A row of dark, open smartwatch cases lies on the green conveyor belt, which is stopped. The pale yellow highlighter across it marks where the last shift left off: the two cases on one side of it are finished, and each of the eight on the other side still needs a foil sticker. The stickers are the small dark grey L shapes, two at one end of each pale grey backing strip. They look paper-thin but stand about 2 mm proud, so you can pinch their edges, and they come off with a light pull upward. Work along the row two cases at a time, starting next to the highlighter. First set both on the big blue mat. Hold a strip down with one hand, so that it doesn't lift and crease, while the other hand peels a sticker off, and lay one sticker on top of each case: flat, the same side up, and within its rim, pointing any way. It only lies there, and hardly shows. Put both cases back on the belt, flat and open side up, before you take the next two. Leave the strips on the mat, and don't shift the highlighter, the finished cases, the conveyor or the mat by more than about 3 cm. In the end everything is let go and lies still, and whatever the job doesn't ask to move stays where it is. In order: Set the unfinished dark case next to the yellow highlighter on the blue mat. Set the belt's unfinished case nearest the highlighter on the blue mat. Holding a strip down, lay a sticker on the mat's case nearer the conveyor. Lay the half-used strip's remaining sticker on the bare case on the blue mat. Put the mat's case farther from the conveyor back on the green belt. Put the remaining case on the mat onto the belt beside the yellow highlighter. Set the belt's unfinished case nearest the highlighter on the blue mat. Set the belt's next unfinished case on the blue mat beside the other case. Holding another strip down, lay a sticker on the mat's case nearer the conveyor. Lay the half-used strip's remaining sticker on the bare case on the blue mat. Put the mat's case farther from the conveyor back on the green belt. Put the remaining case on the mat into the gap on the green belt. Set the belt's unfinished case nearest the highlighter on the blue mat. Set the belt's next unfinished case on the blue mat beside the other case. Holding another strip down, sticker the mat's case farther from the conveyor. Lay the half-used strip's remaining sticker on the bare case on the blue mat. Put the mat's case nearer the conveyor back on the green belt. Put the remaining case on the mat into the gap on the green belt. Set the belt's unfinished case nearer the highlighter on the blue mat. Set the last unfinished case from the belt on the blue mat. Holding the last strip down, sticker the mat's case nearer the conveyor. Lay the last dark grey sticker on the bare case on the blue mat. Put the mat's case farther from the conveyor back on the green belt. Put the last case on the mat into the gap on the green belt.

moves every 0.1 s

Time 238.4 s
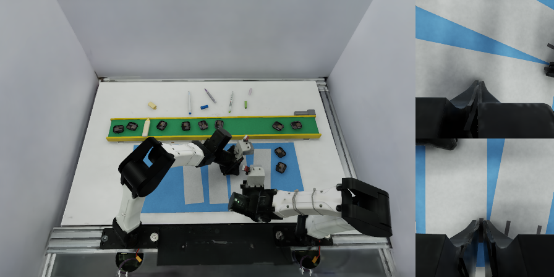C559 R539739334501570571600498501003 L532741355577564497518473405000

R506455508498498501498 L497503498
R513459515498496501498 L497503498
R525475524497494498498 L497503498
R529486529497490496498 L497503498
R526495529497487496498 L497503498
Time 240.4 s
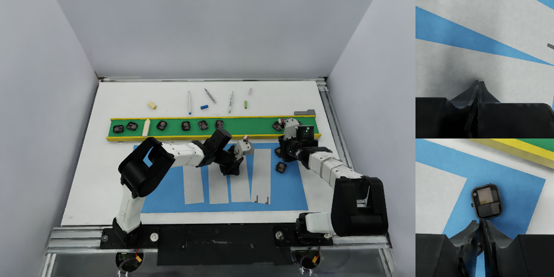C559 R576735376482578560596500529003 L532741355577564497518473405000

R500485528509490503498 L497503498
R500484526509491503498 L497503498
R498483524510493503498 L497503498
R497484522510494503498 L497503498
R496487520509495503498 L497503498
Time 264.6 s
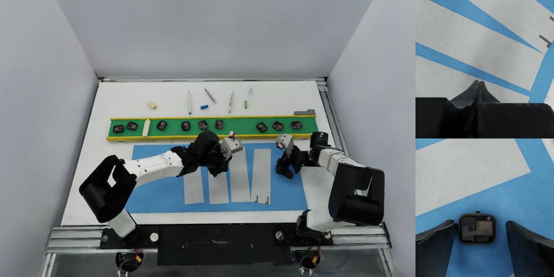C559 R573740364439571535551500586057 L519724353572566522540485410000

R500511493498500500489
R500508494499500499489
R501504497500500499489
R500503497499500500489
R500502497499500500489
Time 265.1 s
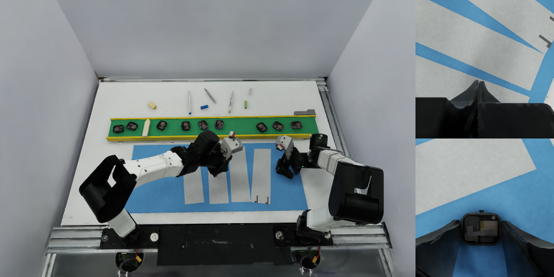C559 R573742364439571535550501586044 L519724353572566522540485410000

R500502496499500500494
R500502497499500500494
R500499496498500500494
R500494497498500500504
R499479498
R499464499
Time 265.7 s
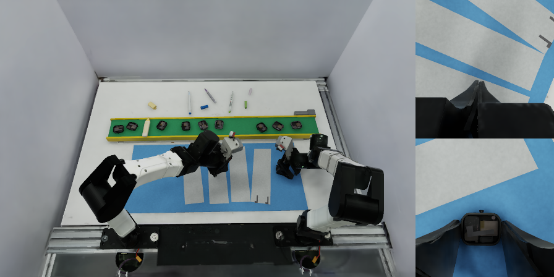C559 R573742363439571535550501586044 L519724353572566522540485410000

R491448511
R483436526
R475445534
R470460533
R470472532498504500500
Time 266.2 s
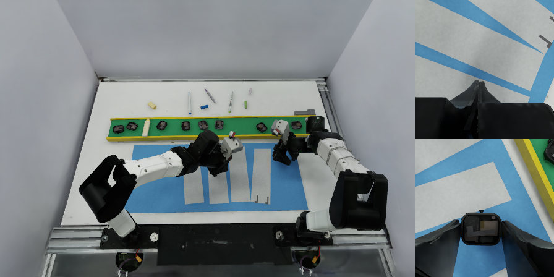C559 R567725370438571534547499588044 L519724353572566522540485410000

R479482526497505500500
R478485532499505500500
R477485539501505500500
R470485547503504500500
R476485540504504501500
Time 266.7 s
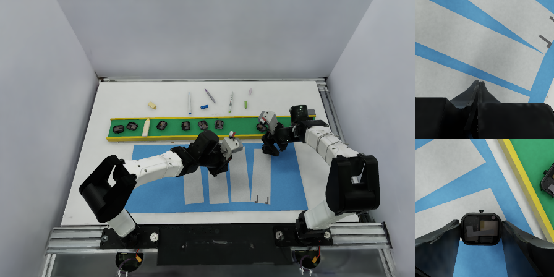C559 R556725379439574529548505588044 L519724353572566522540485410000

R476484541505504501500
R475483543506505501500
R468482551506504501500
R472483542506503501500
R473483542506503501500
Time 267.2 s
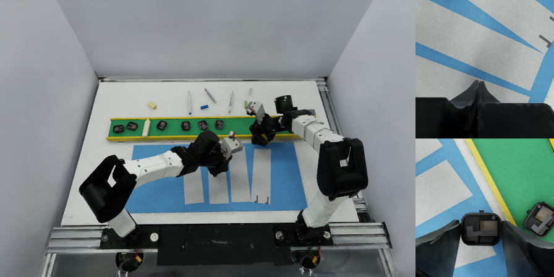C559 R547726389440575529549505587044 L519724353572566522540485410000

R473483543506504502500
R467482549506503502500
R471483540505503502500
R471486539505503502500
R472487538505503502500
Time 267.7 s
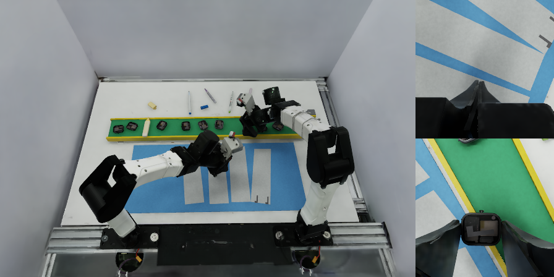C559 R539726399440575530549505587044 L519724353572566522540485410000

R472487539505503502500
R476496532505503501500
R482501524505503501500
R487502520505503502500
R489496520506502502500
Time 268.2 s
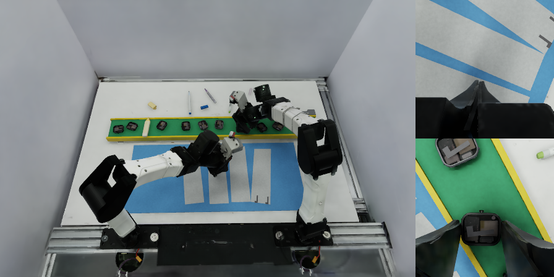C559 R533731406441575530550505586044 L519724353572566522540485410000

R490496517506502502500
R491495515506502502500
R491496514506502502500
R491499512505502502500
R492503510504501502500
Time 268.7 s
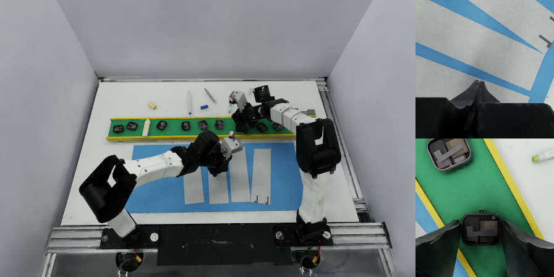C559 R533733408441574532550503586044 L519724353572566522540485410000

R492502509503501502500
R492501509503501502500
R492502509503501502500
R492502509503501502500
R492502508503501502500
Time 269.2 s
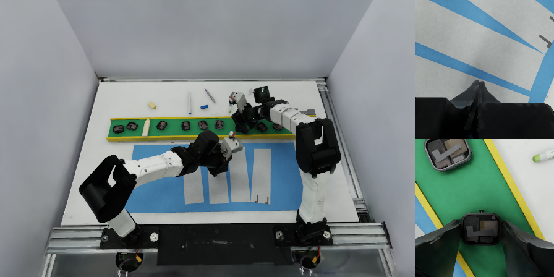C559 R533734408441574532551503586045 L519724353572566522540485410000

R492502508503501502500
R492502508503501502500
R492502508503501501500
R492502508503501501500
R492502508503501501500
R492502508503501501500
R492502508503501501500
R492502508503501501500
R492502508503501501500
R492502508503501501500
R492502508503501501500
R496501503503501501490
R500500499503501501490
R500500499503501501519
R500500499501501501519
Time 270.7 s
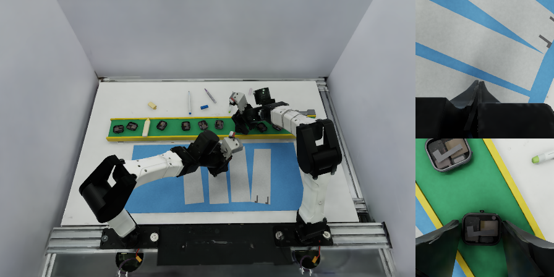C559 R533734408440572534551501586046 L519724353572566522540485410000

R499500499500501500517
R500500504
R500500504
R501501505
R501501505
R501496505
R501492505
R501478505
R501464505
R509459505500502496500
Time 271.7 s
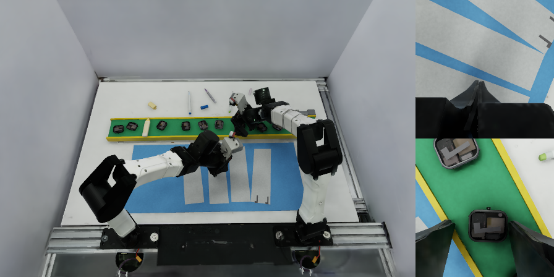C559 R533732406440574531550505586063 L519724353572566522540485410000

R515455506501503496500
R528461507501503493500
R541469506499504490500
R546472507499504489500
R548475507499504488494
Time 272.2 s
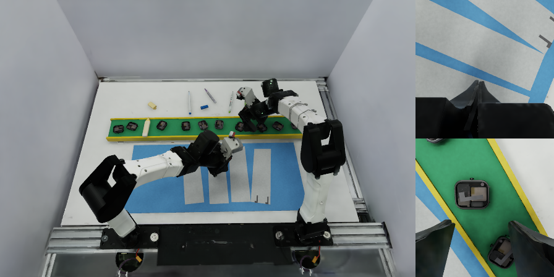C559 R544726407448581528554505584062 L519724353572566522540485410000

R547481504497503487494
R549486502495503486495
R535489503497502490500
R537494502495502489500
R538496501494502489500
